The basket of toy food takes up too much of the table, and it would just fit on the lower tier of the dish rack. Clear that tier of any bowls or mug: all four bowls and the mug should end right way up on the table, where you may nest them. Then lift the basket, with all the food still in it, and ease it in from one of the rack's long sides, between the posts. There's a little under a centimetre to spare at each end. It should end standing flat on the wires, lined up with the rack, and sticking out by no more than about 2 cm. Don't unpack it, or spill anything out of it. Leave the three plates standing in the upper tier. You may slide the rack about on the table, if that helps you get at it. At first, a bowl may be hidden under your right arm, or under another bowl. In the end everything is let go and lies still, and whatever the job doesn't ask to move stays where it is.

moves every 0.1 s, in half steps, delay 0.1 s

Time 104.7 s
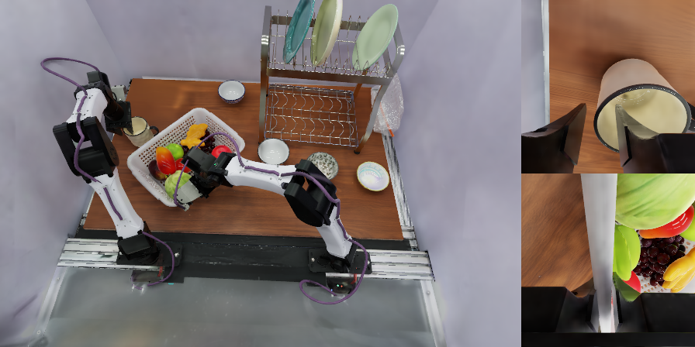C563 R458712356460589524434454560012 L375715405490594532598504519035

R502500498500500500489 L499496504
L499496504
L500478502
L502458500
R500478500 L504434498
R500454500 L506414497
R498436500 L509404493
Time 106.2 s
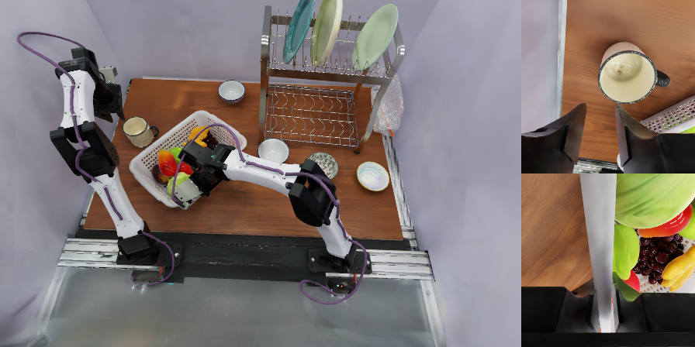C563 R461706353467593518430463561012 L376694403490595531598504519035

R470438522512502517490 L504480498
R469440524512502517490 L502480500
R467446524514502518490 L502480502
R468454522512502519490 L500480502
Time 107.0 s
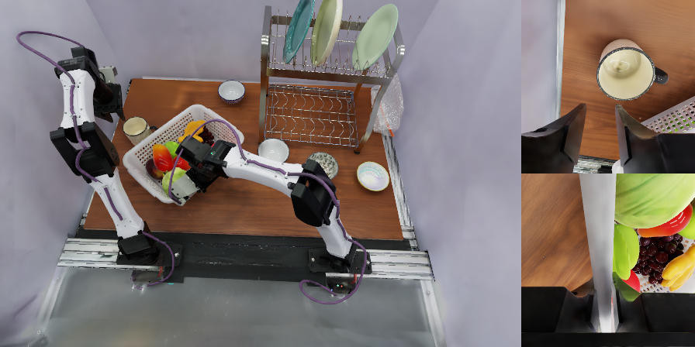C563 R458701354463591521432459560012 L377692402490595531598504519035

R495486507505502505490 L498496500
R497490504
R500494500 L498504502
R502496498 L500504502
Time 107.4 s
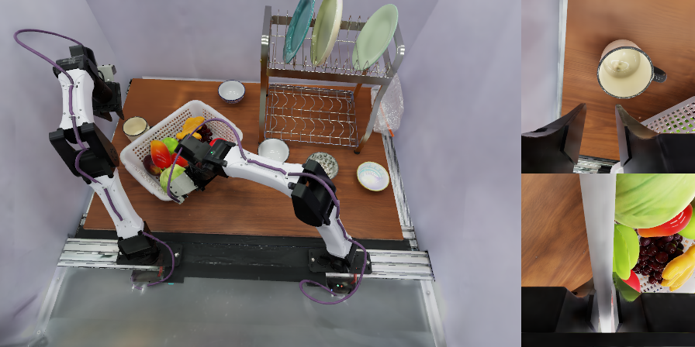C563 R457700356461589523433455560012 L377691402490594532598504519035

R504496498 L500504502
R504498498 L500504502
R504498498 L498504500
R504498498 L498504500
R504498498 L498504500
R504498498 L500504502
R504498498 L500504502
R504498498 L500504502
R519474488500506500490 L500504500
R533452478498514498490 L500504500
R554444461498522500490 L500504500
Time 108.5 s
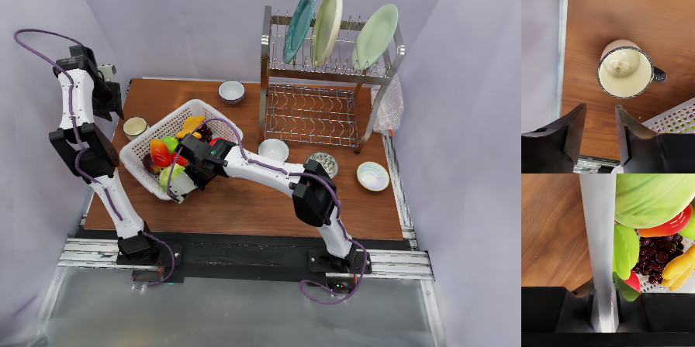C563 R457698356460589524435455561012 L377691402490594532598504519035

R570446447500526498490 L500504500
R571462441500526498490 L500504500
R574484432497526494490 L500504500
R574502434495526491490 L500504500
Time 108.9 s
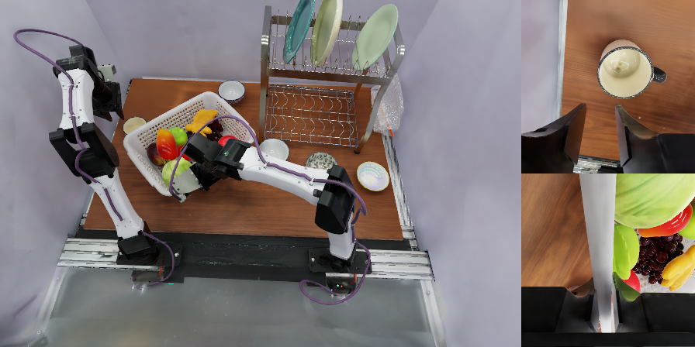C563 R465686350458586530445450567012 L377691402490594532598504519035

R577514440494528487490 L500504500
R586516443496530486490 L500504500
R590514448498532486490
R593512452500530486490
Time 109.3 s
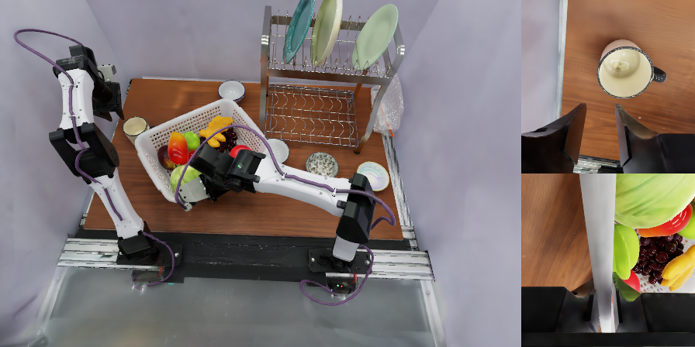C563 R474683340460586532454451574012 L377691402490594532598504519035

R598514460500532484490
R602518465500532484490
R603526469501532480490
R612532478501532478490
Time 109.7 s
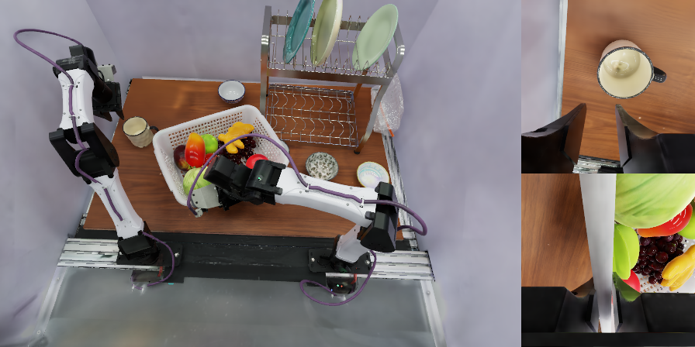C563 R485681333462585536465451580012 L377691403490594532598504519035

R617532485501532476490
R614534492501530476490
R617532504501530474490 L500504498
R621532513503530473490 L500504498
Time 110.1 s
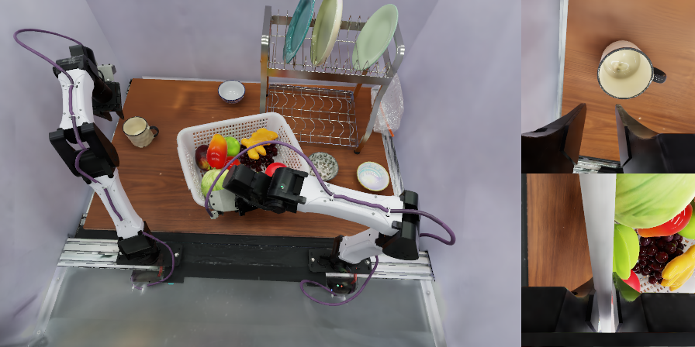C563 R498681329465586538476452585012 L377691403490594533598504519035

R617532520502528471490 L500504498
R624534523502530469490
R626532523502528468490
R622534521500528468490
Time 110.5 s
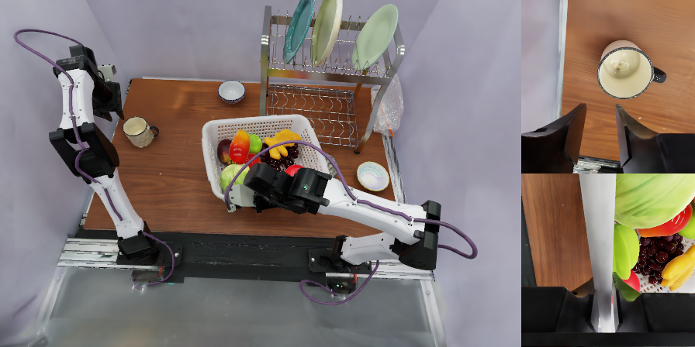C563 R511680331469585542488452587012 L377691403490594532598504519035

R624534521498526468490
R626532521498526468490
R617534518496524468490
R609534519496520466490
